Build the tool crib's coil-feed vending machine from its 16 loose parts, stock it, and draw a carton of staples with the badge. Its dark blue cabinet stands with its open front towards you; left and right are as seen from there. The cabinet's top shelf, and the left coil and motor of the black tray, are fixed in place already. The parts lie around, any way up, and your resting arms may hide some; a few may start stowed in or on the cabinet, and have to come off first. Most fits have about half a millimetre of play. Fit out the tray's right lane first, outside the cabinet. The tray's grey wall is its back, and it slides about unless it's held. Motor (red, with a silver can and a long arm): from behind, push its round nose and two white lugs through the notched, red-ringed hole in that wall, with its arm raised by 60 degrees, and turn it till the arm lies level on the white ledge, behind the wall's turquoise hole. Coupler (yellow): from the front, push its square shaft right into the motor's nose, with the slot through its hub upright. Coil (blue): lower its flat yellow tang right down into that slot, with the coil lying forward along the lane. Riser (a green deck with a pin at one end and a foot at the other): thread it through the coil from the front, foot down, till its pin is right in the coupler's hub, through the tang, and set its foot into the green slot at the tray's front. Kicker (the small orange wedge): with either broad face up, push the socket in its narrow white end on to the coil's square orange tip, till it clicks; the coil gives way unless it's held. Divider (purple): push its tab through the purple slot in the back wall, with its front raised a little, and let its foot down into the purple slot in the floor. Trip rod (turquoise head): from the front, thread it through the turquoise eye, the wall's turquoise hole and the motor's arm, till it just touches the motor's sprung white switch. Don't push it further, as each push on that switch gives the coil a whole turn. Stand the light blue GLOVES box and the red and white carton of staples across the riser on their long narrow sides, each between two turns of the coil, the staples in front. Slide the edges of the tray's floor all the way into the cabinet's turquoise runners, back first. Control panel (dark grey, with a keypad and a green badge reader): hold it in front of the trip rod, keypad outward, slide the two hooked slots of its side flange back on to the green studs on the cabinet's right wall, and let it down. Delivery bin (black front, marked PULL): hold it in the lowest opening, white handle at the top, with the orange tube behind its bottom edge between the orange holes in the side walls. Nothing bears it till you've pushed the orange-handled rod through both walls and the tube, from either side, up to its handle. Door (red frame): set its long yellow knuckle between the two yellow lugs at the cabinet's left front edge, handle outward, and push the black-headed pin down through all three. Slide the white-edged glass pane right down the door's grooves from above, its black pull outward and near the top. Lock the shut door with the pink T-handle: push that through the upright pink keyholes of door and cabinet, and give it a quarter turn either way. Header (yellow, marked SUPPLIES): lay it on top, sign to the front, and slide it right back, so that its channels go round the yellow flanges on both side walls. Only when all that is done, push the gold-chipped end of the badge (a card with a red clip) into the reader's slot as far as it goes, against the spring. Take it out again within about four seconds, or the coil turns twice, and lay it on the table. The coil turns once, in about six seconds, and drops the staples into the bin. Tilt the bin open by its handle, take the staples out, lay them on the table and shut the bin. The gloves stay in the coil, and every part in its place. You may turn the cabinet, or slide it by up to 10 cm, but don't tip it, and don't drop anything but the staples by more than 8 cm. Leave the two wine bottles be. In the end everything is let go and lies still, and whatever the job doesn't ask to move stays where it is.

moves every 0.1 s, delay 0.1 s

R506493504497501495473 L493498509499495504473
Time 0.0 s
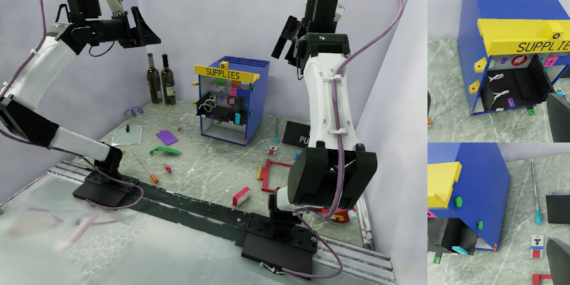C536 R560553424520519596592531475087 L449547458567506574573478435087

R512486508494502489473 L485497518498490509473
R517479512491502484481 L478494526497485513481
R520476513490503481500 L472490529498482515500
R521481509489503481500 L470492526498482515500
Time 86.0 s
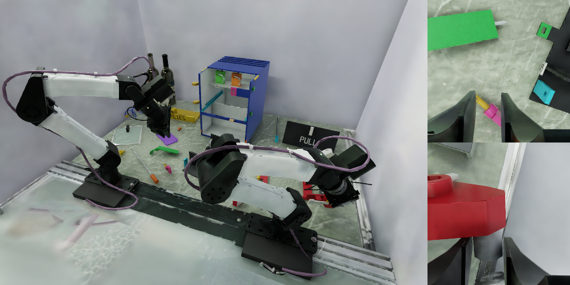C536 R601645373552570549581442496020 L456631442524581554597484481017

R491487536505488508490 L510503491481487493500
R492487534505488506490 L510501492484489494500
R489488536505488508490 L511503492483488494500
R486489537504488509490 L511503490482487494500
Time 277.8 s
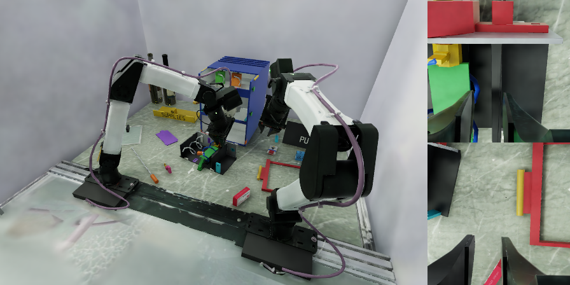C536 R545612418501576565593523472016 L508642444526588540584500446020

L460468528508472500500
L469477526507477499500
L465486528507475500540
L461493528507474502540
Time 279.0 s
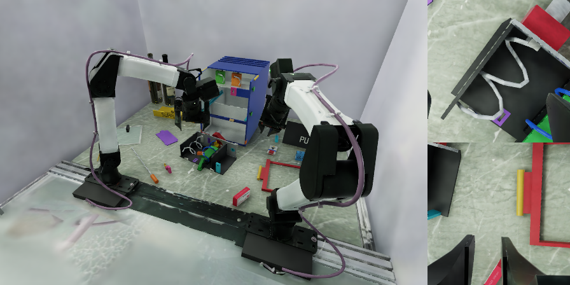C536 R545612418501576565593523472016 L478633460492581559600504508086

L462510523508477502500
L462511524509477502500
L467509522508480502500
L465513524509478502500
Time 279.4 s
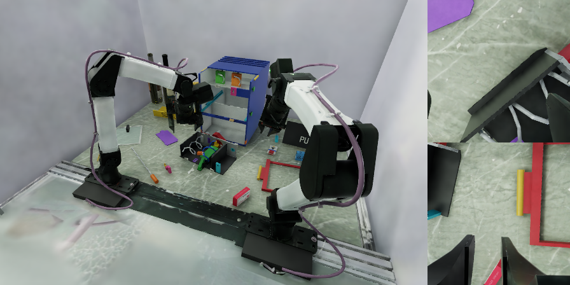C536 R545612418501576565593523472016 L468638464479578559596505527086

L467515524509479501500
L467518522509480502500
L472519522508482501500
L479518520508485501500
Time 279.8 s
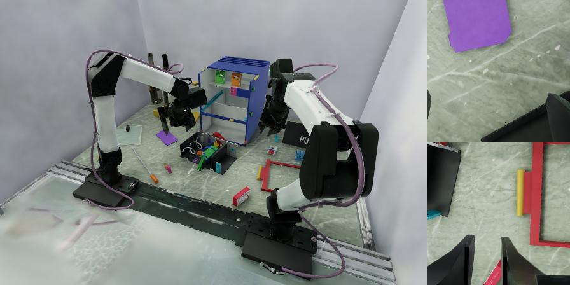C536 R545612418501576565593523472016 L458642468469576557590505543086

L484518518507488501500
L485519516506489503500
L486518514505491503500
L487516513505492504500
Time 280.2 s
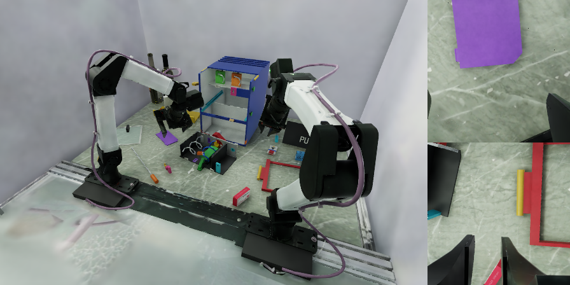C536 R545612418501576565593523472016 L455646470465575556586502552086

L486514512505492504500
L487513513504493504500
L486514512504493504500
L486514512504493504500
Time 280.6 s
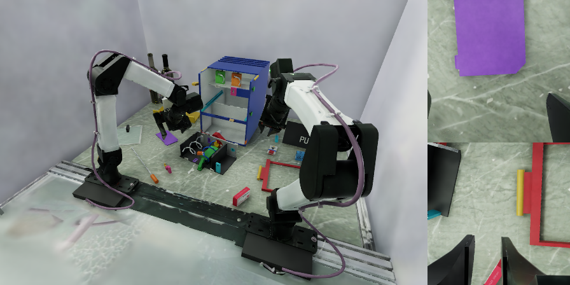C536 R545612418501576565593523472016 L453648472463574556583500555086

L488511510503494505500
L490509509503495505500
L491507509503496505500
L491505509503496504500
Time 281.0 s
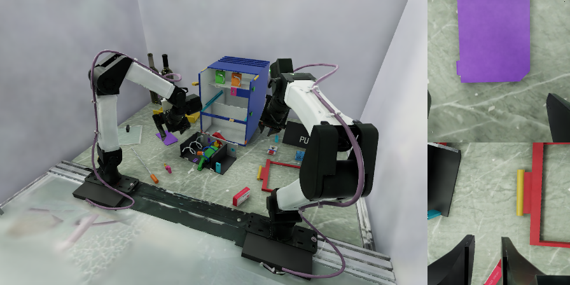C536 R545612418501576565593523472016 L452650472461574555582500557086

L492505509503497504500
L491505508503497504500
L492505507502497504500
L495503504501498503500
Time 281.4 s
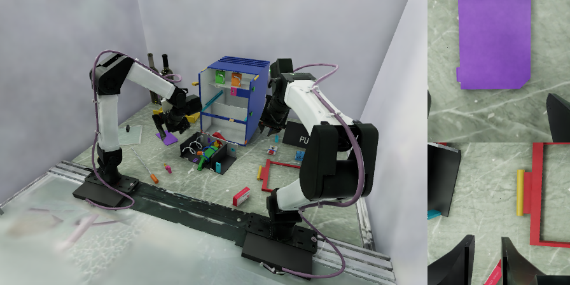C536 R545612418501576565593523472016 L451651473459572556581501559086

L497501502
hold
hold
hold
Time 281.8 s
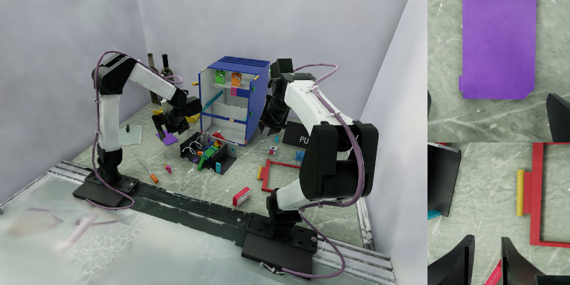C536 R545612418501576565593523472016 L450652474457571556580502560086

hold
L499504507500500499500
L497508513500500498500
L496511517500500497500
L498511512
L499513507
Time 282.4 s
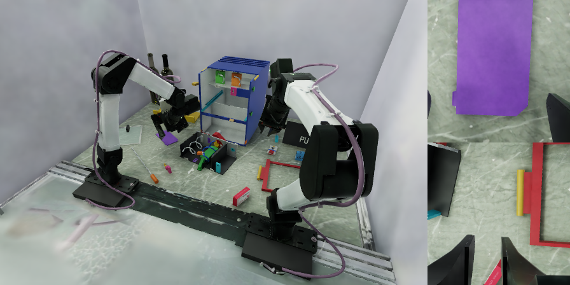C536 R545612418501576565593523472016 L448652478456570556578499562086

L501514504498503500500
L499515503498503500500
L499513501498503500500
L499511501498503500500
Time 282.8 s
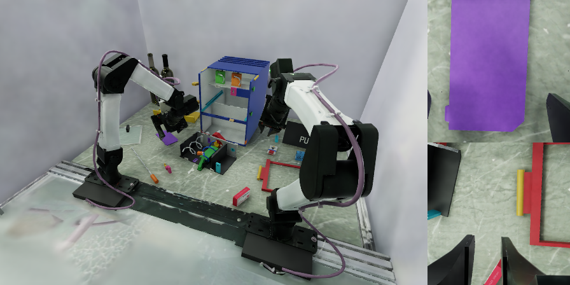C536 R545612418501576565593523472016 L447655481457570556578498562086

L500510502498503500500
L499511504498502499500
L498513503497502500500
L499512501497502500500
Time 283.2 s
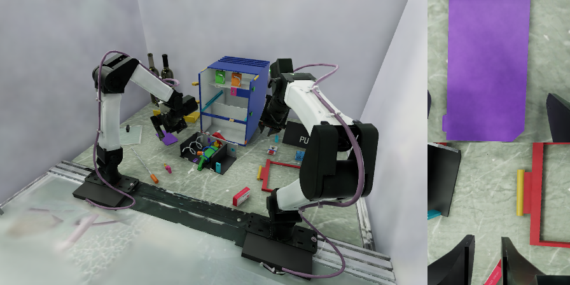C536 R545612418501576565593523472016 L446656482457570557578498562086

L501509499497503500500
L502507497497503500500
L502506497497503499500
L502506496497503499500
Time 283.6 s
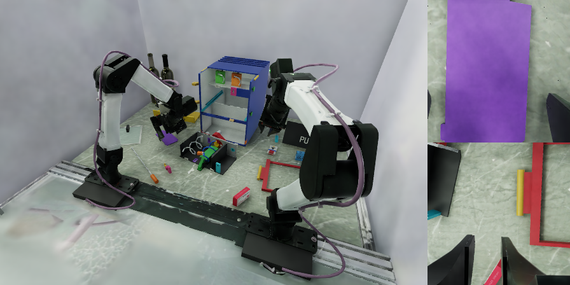C536 R545612418501576565593523472016 L446657483456570557578498562086

L502506496497503499500
L502505496497502499500
L503503498
L503502499
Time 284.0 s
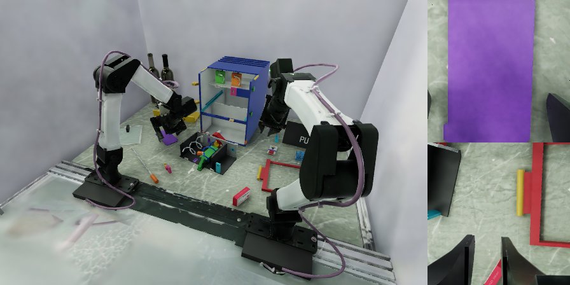C536 R545612418501576565593523472016 L446659482457571556579500561086

L502501500
hold
hold
hold
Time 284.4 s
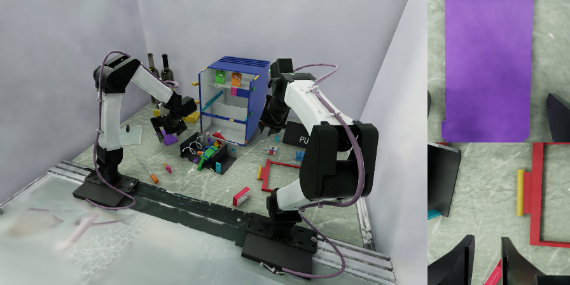C536 R545612418501576565593523472016 L446659482458572556580500560086

L500501500
L500502500
L500503500
L500503501
L500503501
L500503500
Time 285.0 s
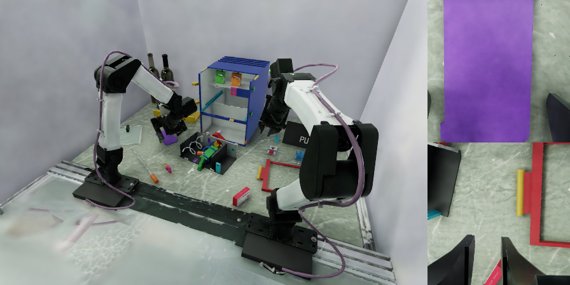C536 R545612418501576565593523472016 L447660482458572555580500560086

L499503500
L499502499
L499502499
L498502499
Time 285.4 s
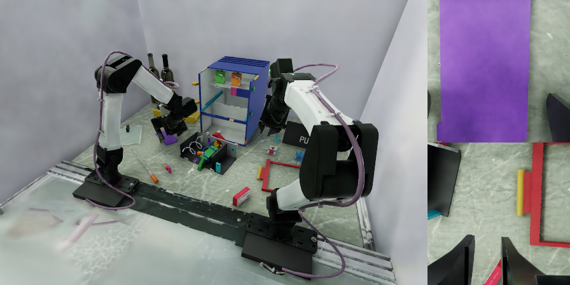C536 R545612418501576565593523472016 L447660482459572556580499560086

L498502499
L498502498
L498502499
L500500500
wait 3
L500500500500500500460
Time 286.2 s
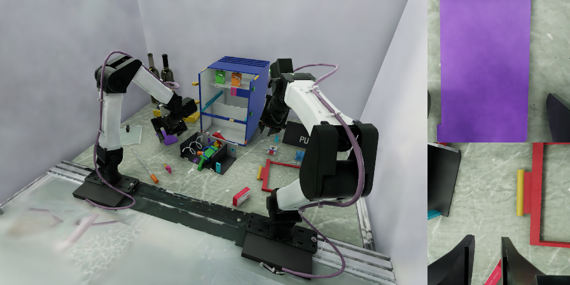C536 R545612418501576565593523472016 L447660482458572556580499560086

L500500500500500500460
L500500500500500500460
L501500500500500499460
L501500500500500499460
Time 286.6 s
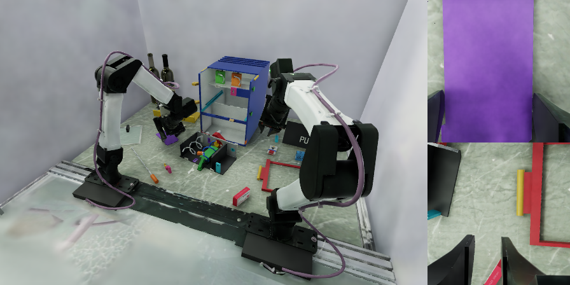C536 R545612418501576565593523472016 L447660482458572556580500560064

L501500500500500499460
hold
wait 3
R492480494499499501528 L501487500
R485460487499499501528 L501475500
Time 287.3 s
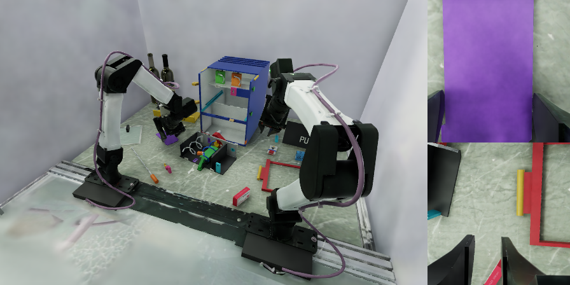C536 R545611418501576565593523471020 L447660482458572556580500560064

R479448487498498502521 L507468493500502494490
R477450488497498502500 L514461488501504489490
R481464487493499501500 L521458485504505484490
R490483487492501500500 L516468488503504488490
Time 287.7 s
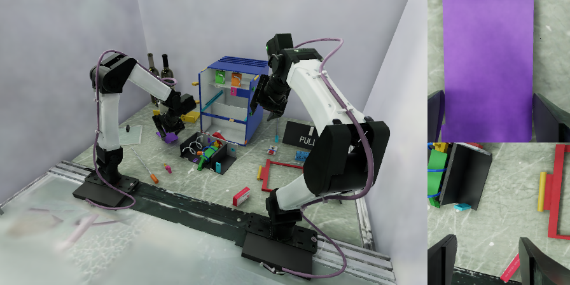C536 R538593417496572569593527477044 L448655481463575556580495559064

R487485491491501500500 L516475482501505489490
R484483494491500500500 L516479480500505488490
R478469498494499501500 L518475476501506486490
R473469504495498502500 L522469475502506483490
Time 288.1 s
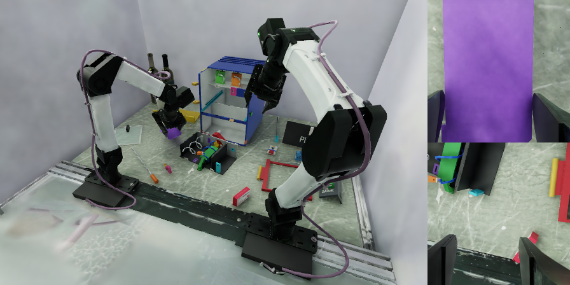C536 R533586417493576564593528477044 L453648477475578558581484556064

R473476506493498501500 L523467476503506482490
R471481508492498501500 L523470476502506482490
R469490513491498501500 L522473476501507483490
R468496516491498501500 L523472476501507482490
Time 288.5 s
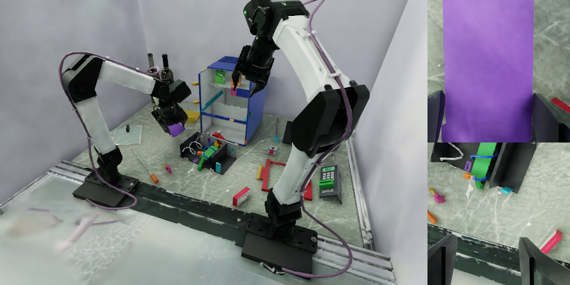C536 R522576422487577562593531481044 L459640470493579561581469550064

R468501517491498501500 L524472477502507482490
R468509519492497501500 L524470477502507481490
R468514520493496502500 L525469477503506480490
R468518521493496502500 L527468479503506479490
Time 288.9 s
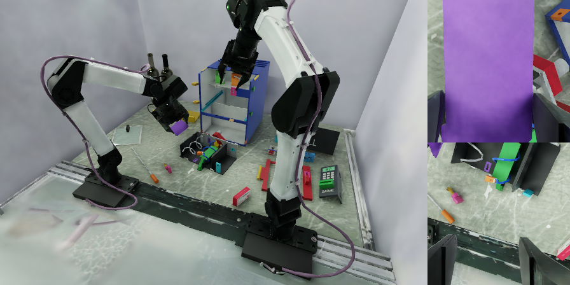C536 R513575431484581557593531481044 L464634464509579561578457545064

R468520523494496503500 L528467479503506479490
R468523525495496503500 L529467480503506479490
R469526525496496503500 L529467480503506478490
R476516519499497503500 L522473486503505483490
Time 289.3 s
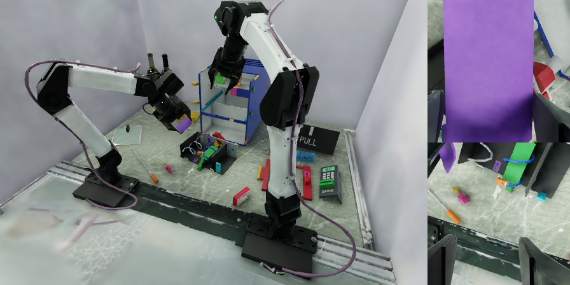C536 R505583438482585550593531482044 L470627457525576560572444540064

R477519520500497503500 L522472486503504482490
R478523521500497503500 L524470485503505481490
R476532525498496503500 L527466481504506479490
R480529520497497502500 L522470486504505482490
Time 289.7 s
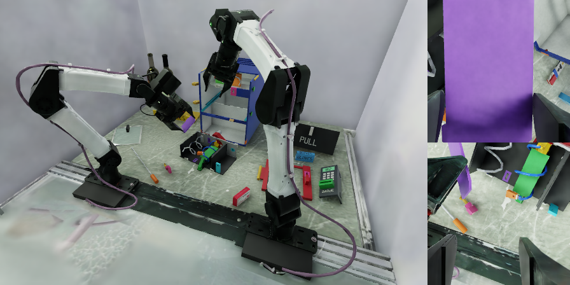C536 R500588444479584550593533483044 L474623452537571559566435537064

R483533522497497501500 L523467486504504482490
R487532520498497501500 L523468486503504481490
R489532521499497501500 L524467484503505481490
R490531520499497501500 L522468486503505481490
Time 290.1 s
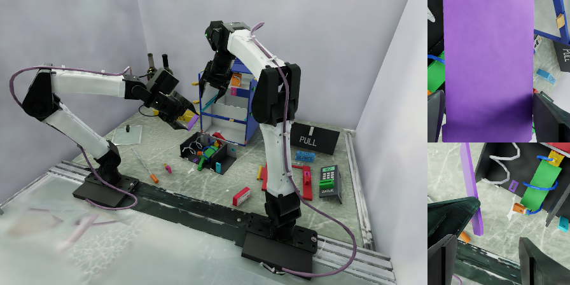C536 R496597450477585547593534483044 L479618448548565558559427534064

R493523515 L520467488503504482490
R496514509 L519469488503504483490
R498507505 L518470488503504484490
R499506502 L516472490503503485490
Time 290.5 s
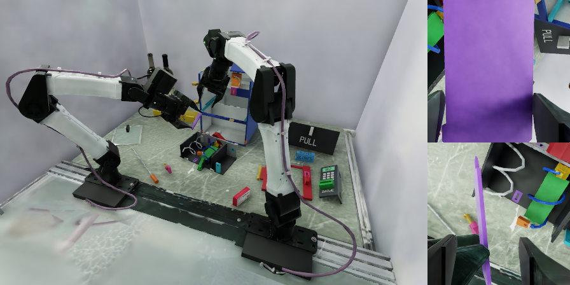C536 R494602454476585547592535484044 L483614444557559557552420531064

R500506500 L515473491503503486490
R500507500 L513474492503503487490
R501506500 L513474492503503488490
R501505500 L512474492503503488490
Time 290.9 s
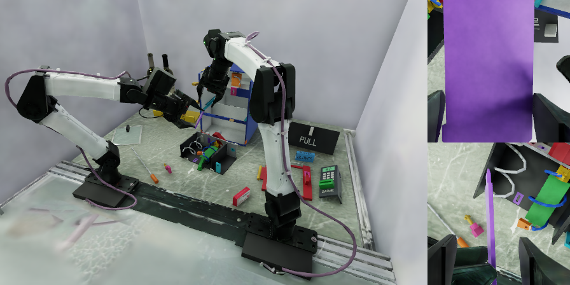C536 R494602455475585547592535485044 L486612442562555556547417530064

R500504500 L512475492503502488490
R500503500 L510477494503502489490
R500503500 L508479496503501491490
L506480498503501492490
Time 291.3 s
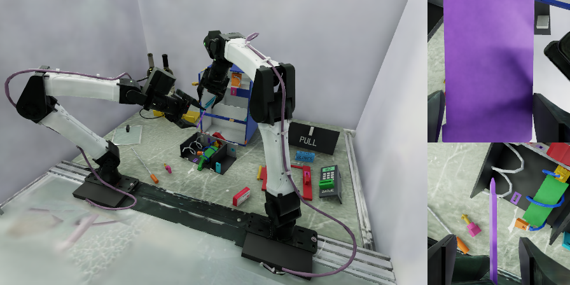C536 R494603455475585546593534486044 L487610441565553555544415529064

L505480498503501492490
L505480498503501492490
L505481498503501492490
L505483498502501494490
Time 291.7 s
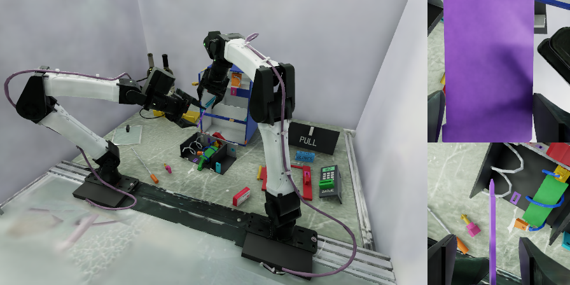C536 R494604455476585546593534486044 L488609441566551555542414528064

L504489499501500496490
L502495500
L501496501
L501497501
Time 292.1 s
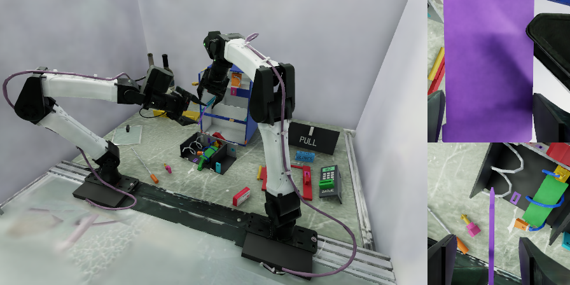C536 R494604455476585546593534486044 L489606440569547555539412527064

L500498501
L500498501
L500498502
L500498502
L500498501
L500498501
L500498501
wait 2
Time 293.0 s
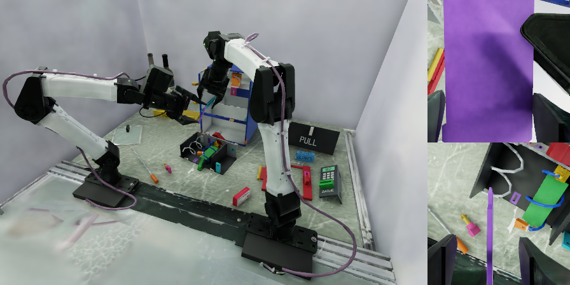C536 R494604455476585546593534486044 L489605440569547556538412527064

hold
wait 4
R499504501
R498509502
R497512504
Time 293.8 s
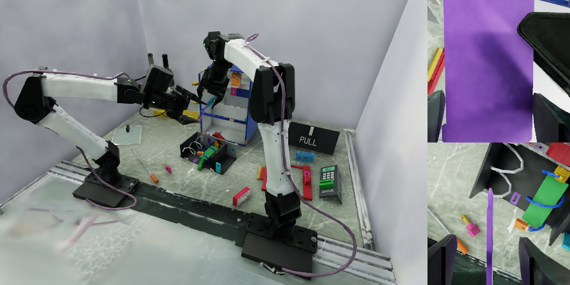C536 R494605455476586545593534486044 L489605440569546556538412527064

R496509505
R495505506
R496502505
R496504505
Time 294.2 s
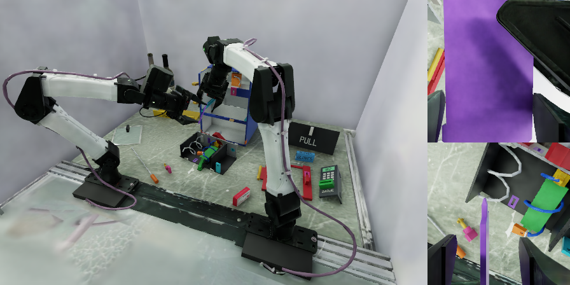C536 R494608456476586545593534485044 L489605440568547556538412527064

R496506505
R496508505
R496510505
R496508504
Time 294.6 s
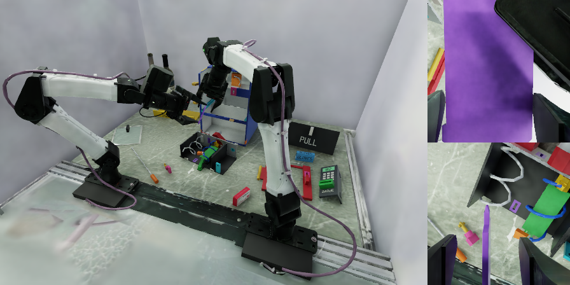C536 R493609457475585546593534486044 L489605440568547556538412527064

R497505503
R497503501
R498502501
R498502500
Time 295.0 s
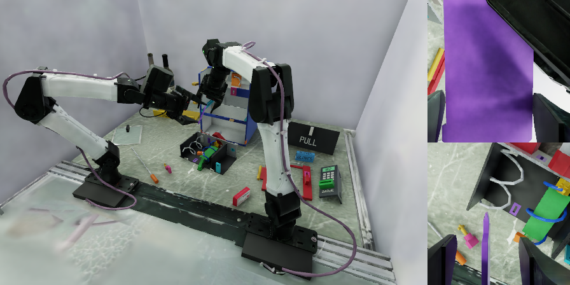C536 R493610458475585546593534486044 L489605440568547556538412527064

R498502500
R498502500
R498502500
hold
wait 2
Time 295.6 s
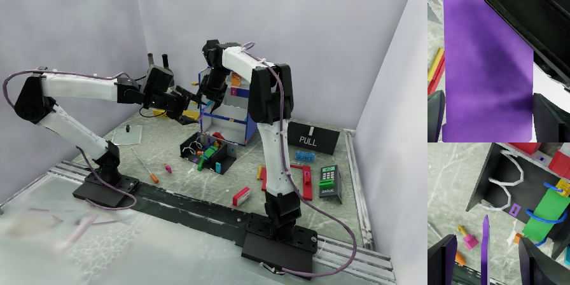C536 R493611458476585546593534486044 L489605440568547556538412527064

hold
hold
R499499500500501501500
R499500501
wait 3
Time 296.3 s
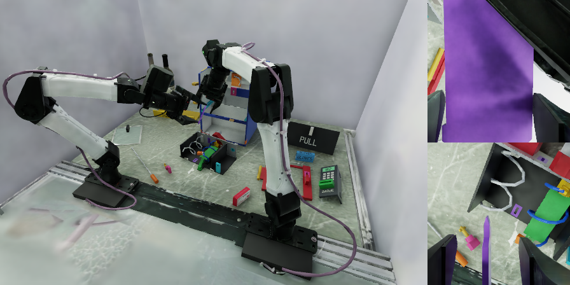C536 R492611458475585546592535485044 L489605440568547556538412527064

hold
R500500500500500500460
R500500500500500500460
R500500500500500500469
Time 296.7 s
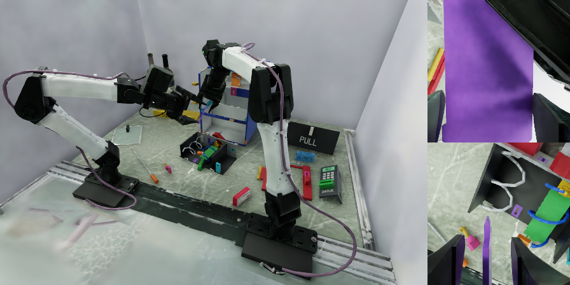C536 R492611458475585546592535485018 L489605440568547556538412527064

hold
hold
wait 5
L501500500500500500514
L500500500500500500512
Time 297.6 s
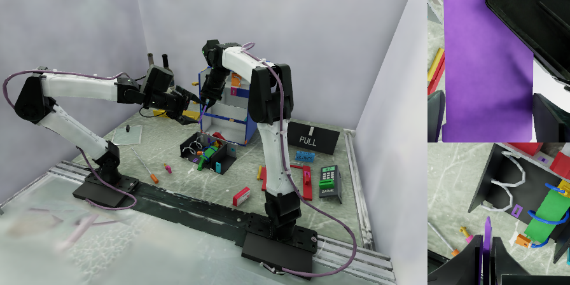C536 R492611458475585546592535485004 L489605440568547556538412527064

L500500500500500500511
hold
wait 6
R500510500502505495497 L492495493
R500520500503510489497 L485490487
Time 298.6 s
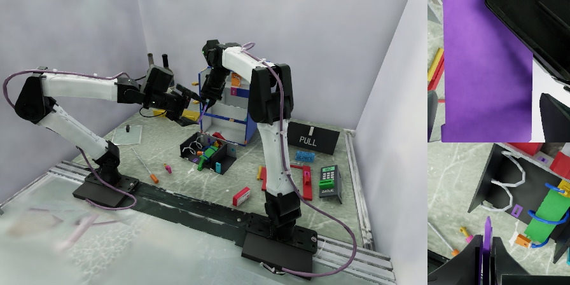C536 R492611458476585546592535484004 L489605440568547556538412527076

R500528500505515485497 L477485482
R500526502507517482497 L473480480
R502524505509519482497 L477494474505500504500
R506522508510520482497 L481512468508500510500
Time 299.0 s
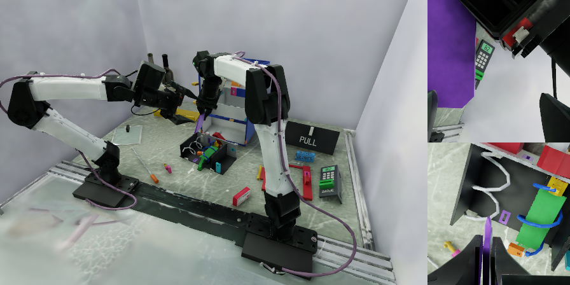C536 R491620456491587548594523476004 L484599434571544555536410525076

R509517508509517485497 L487522473508500512500
R509518507509517484497 L488530480512498516500
R509520506509518483497 L488534485516496517500
R508524505509520480497 L490539485520497520460
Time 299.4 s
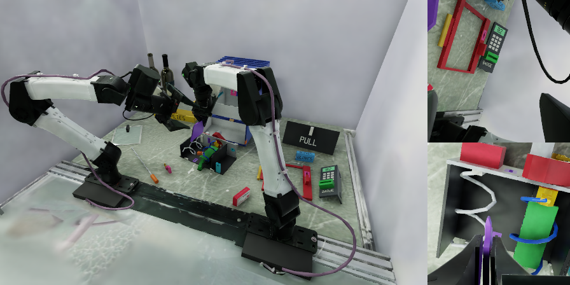C536 R491628457510584553592512463004 L483600422572544553543411516076

R507527503509520479497 L492543484522498522460
R509515502507516483497 L492544493524497522466
R510497503507511489497 L492543497525497522492
R511482504507507493497 L492540499525499521495
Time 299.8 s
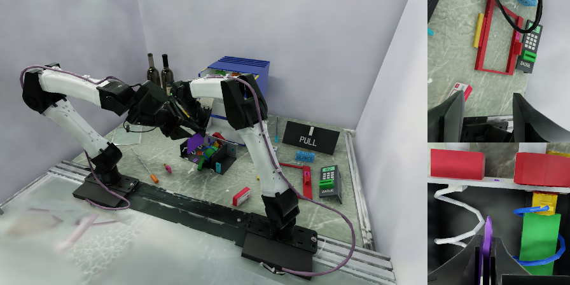C536 R491640457531580552587498451004 L484609413567546558558418498032

R510478505507505495497 L493537502526500521500
R508480504506503496497 L494537504527501521500
R508483502505502496497 L495537505528502522500
R506485501504501497497 L497535506528503521500
